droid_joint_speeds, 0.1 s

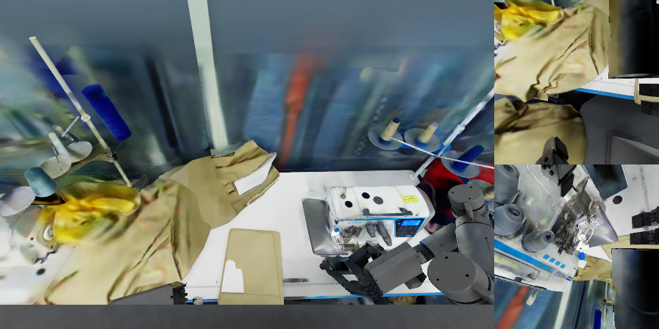R joints 138 -95 130 47 19 -129 -11, 301 -343 119, 85 25 -45, 15 -96 -25, 115, tips -101 -21 159, -176 -141 145, -155 -165 147, -51 -80 43, -35 -101 41. L joints -119 -48 12 128 29 -38 148, 94 233 151, 17 51 -85, 86 -49 -12, 139, tips -106 18 159, -183 167 132, -160 190 133, -47 84 40, -29 104 40. Torso joints 15. Base. Camera 33 1 853, 65 0 -76, 0 -100 0

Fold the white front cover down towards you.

[-0.10, -0.03, 0.00, 0.15, 0.00, -0.06, -0.02, 0.30, 0.000, 0.000, 0.000, 0.000, 0.000, 0.000, 0.000, 0.000, 0.000, 0.000, 0.000, 0.000, 0.000, 0.000, 0.000, 0.00, 0.00, 0.00, 0.00, 0.00, 0.00, 0.00, 0.18, 0.000, 0.000, 0.000, 0.000, 0.000, 0.000, 0.000, 0.000, 0.000, 0.000, 0.000, 0.000, 0.000, 0.000, 0.000, 0.000, 0.000, 0.000, 0.00]
